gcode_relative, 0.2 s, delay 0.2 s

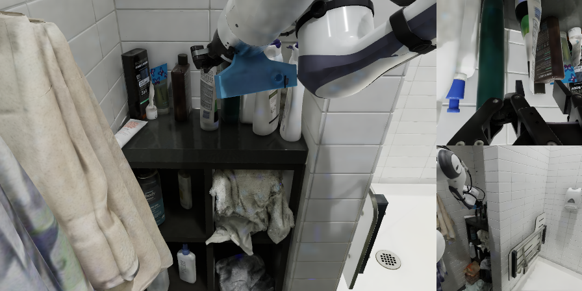R 780 339 173, 80 7 -60, -9 100 0, 41. Camera 137 488 397, 82 -19 -54, -23 -97 0

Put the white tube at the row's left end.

G91 G1 X0.1 Y0.4 Z0.3 A0.0 B0.0 C0.0 S41.4
